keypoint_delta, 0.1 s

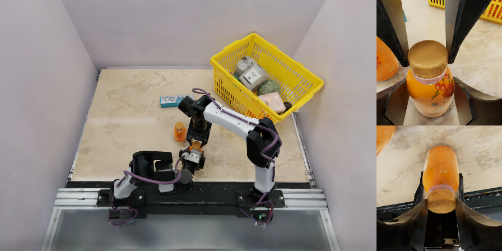R 40 855 378, 0 100 1, 97 1 -25, 38. L 37 908 366, 32 4 95, 95 0 -32, 62. Camera 972, 0 88 48, 100 0 0

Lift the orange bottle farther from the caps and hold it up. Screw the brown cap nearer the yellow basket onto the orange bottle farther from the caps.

R502502501517502495488500495 L500507499476503509524501492
